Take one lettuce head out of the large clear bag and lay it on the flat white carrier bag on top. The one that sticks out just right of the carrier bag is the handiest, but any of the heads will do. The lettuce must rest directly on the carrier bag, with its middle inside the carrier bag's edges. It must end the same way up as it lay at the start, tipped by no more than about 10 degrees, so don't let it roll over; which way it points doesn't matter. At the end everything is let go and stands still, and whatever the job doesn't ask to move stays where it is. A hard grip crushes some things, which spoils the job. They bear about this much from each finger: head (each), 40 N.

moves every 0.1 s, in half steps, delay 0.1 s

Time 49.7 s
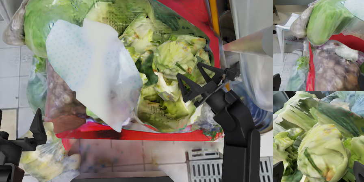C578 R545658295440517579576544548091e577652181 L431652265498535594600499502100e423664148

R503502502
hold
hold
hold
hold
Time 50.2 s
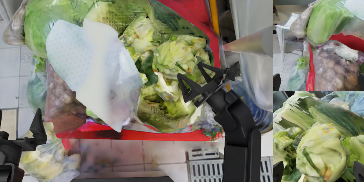C578 R545659295440517578576544548091e578652181 L431652265498535594600499502100e423664148

hold
hold
R485504518
R473506532500496500500
R465506536
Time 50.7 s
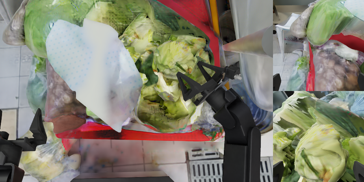C578 R545659298440518578576543549091e578651184 L431652265498535594600499502100e423664148

R475506522
R472514512
R474512513
R471508516
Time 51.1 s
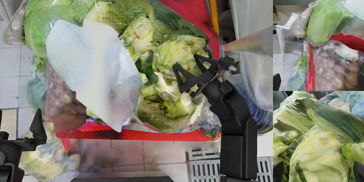C578 R542660302440518578576543548091e576649189 L431652265498535594600499502100e423664148

R473502518
R476506513
R478508511
R476508510
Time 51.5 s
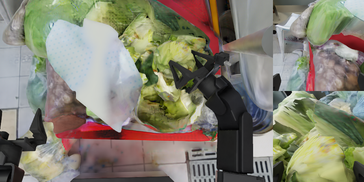C578 R540661305440518578576543549091e575648192 L431652265498535594600499502100e423664148

R476504510
R480502508
R482502502499498502493
R486504500499498502493
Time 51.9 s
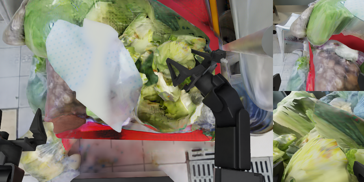C578 R539661307440518578576544549088e574648194 L431652265498535594600499502100e423664148

R486500500500498503486
R486502500500498503486
R486500500500498503486
R491504499499500502486
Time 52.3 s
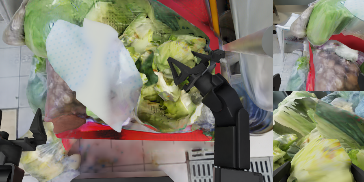C578 R537661307439517577575544550068e574648194 L431652265498535594600499502100e423664148

R496504499499500502486
R494502498500500500486
R497502498500500500486
R497502498500498500493
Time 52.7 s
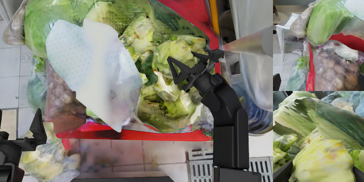C578 R537661307439517577575544549066e573648194 L431652265498535594600499502100e423664148

R498500499500500500493
R500502500500500500493
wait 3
R500478497506508492490
R499456494513516482490
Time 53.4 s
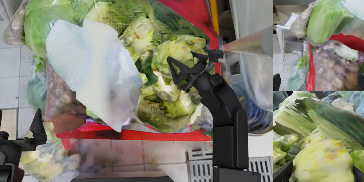C578 R537660308441518579577542547066e572649193 L431652265498535594600499502100e423664148

R490426490521516478490
R485404494524514476490
R486414500521508488490
R489430502517500500490
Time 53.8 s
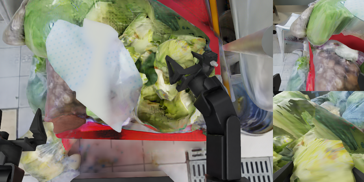C578 R535652306453520586587525541064e570652189 L431652265498535594600499502100e423664148

R497466500506500502490
R503476502
R502472501508500503490
R502470501508500503490
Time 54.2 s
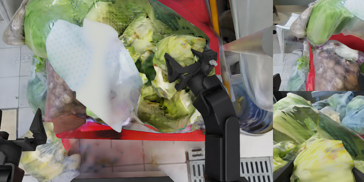C578 R535651306453520586587525542064e569652189 L431652265498535594600499502100e423664148

R502478501
R502486501
R502492501
R503494502
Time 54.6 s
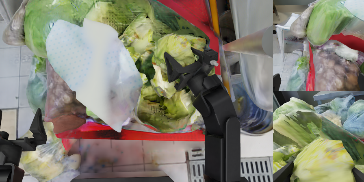C578 R534649306453518586587525542064e569652189 L431652265498535594600499502100e423664148

R503496502
R503496502
R502496501
hold
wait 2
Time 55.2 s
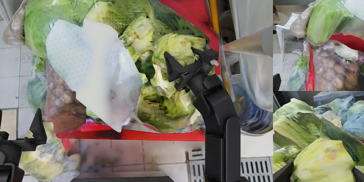C578 R534649306453518586587525542064e569652190 L431652265498535594600499502100e423664148

hold
R490458508505506489490
R475418514512510479490
R456376518517504483490
R445370515514496490490
R449384513508494496490
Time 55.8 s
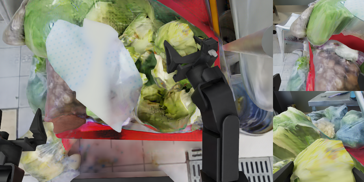C578 R531630310459518590591514539064e566650196 L431652265498535594600499502100e423664148

R452398513502494501490
R424416510498488510490
R399430507493486517490
R397466504491488516490
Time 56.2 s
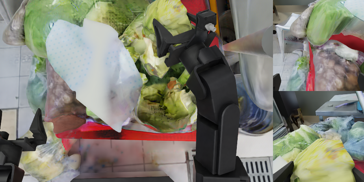C578 R517612313453517587588521543064e558646206 L431652265498535594600499502100e423664148

R404488501492490514490
R417506500490492510490
R417516503490494510490
R415520506490494510490
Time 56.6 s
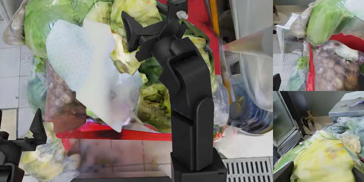C578 R504609313449515584584530546064e549645210 L431652265498535594600499502100e423664148

R412528504490494508490e465494512
R416534505489494505490e473492510
R417538503489492505490
R417538503490494508490
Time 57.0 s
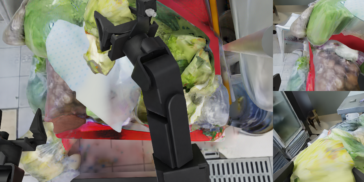C578 R490612314446516583581537546064e542644211 L431652265498535594600499502100e423664148

R438530501492496504490
R453534501492496501490e501492508
R462538502494498501490e512492511
R458542500496496495490
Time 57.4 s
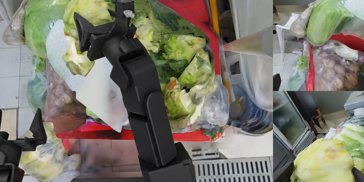C578 R478615313442515580577543547064e537643212 L431652265498535594600499502100e423664148

R470544504492500497490
R476538503493500500490
R474534499e510494507
R476536496496496499490e519494508
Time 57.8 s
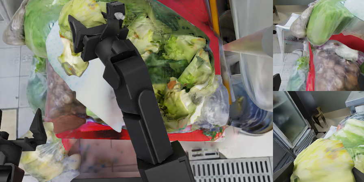C578 R476619315443515581577546545064e538642213 L431652265498535594600499502100e423664148

R483536496497496493490
R503532507496502495490
R499534504495500497490
R495534504e515494506
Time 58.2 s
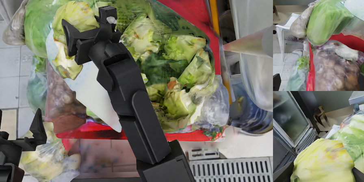C578 R473621314442516580576545547064e539642214 L431652265498535594600499502100e423664148

R496530502e515494506
R500524500499500492490
R503516502
R500514500
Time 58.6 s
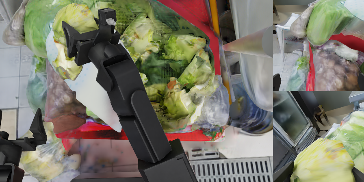C578 R473624314442516580576546546064e541641214 L431652265498535594600499502100e423664148

R500514500
R500514500
R502514501
R503512502
R502508501
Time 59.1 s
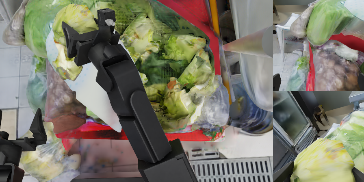C578 R473624314442517580577545546064e541641214 L431652265498535594600499502100e423664148

R500506500
hold
hold
R498502499500500500537
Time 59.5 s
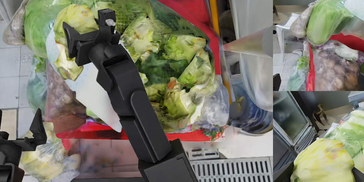C578 R473625314442517580577545546064e541641214 L431652265498535594600499502100e423664148

R498502499500500500537
R500504500497500500528
R498504499497500500508
hold
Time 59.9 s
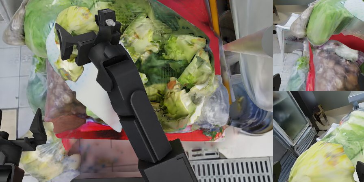C578 R473624314442517580577545546099e541641214 L431652265498535594600499502100e423664148

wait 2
R512496484
R525492468
R541476446
R553476435
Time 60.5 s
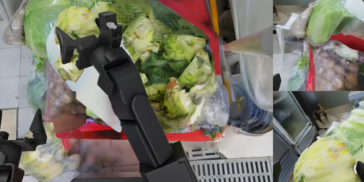C578 R475624309442519579577545546099e544643211 L431652265498535594600499502100e423664148

R551472441e551524462
R543468452506500502500e546516473
R523478470
R503488482
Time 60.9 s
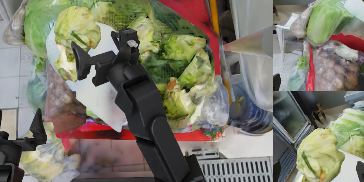C578 R484620300443518580577544546099e550647206 L431652265498535594600499502100e423664148

R499500492
R499500494
R499500494
R499498494
R498500496
